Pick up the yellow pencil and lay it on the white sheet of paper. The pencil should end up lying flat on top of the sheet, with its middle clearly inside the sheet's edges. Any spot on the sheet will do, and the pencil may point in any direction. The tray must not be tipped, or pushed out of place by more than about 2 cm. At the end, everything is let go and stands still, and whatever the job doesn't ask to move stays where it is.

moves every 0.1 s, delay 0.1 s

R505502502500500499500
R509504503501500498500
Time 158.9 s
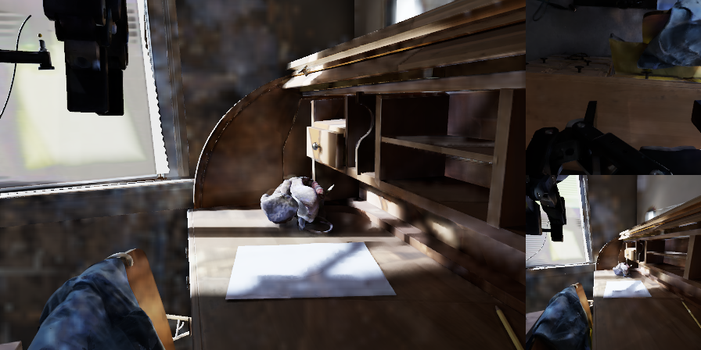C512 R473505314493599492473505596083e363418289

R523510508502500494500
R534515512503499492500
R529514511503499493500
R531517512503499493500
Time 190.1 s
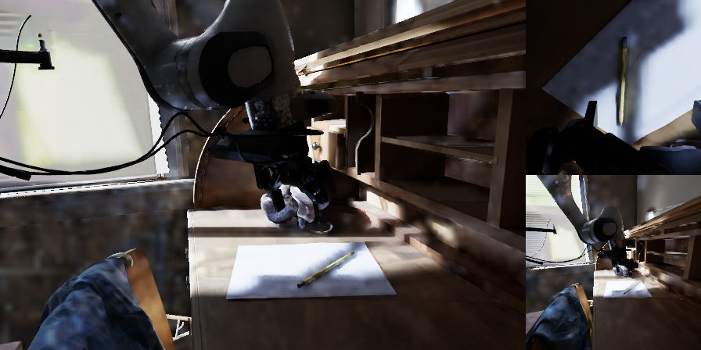C512 R516553397519596519430500571083e431430317

hold
hold
hold
hold
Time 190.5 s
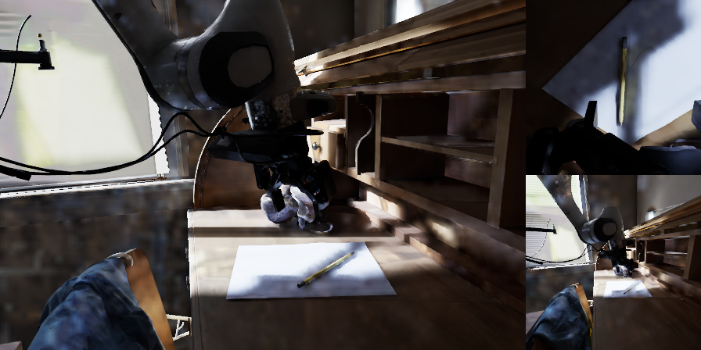C512 R516553397519596519430500571083e431430317

done
